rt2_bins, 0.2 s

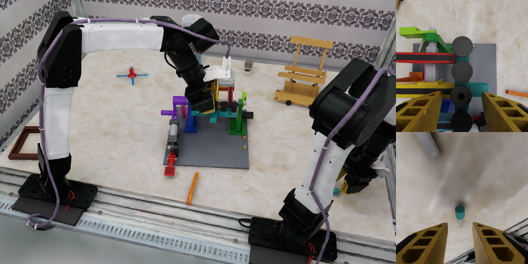R 165 -415 41, -10 21 -97, -87 -49 -1, 29. L 280 -50 153, 7 -46 -88, -99 -15 0, 48. Camera -433 -181 755, 69 17 -70, 23 -97 -1

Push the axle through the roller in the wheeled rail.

0 126 130 122 125 126 130 177 128 129 129 128 128 128 124
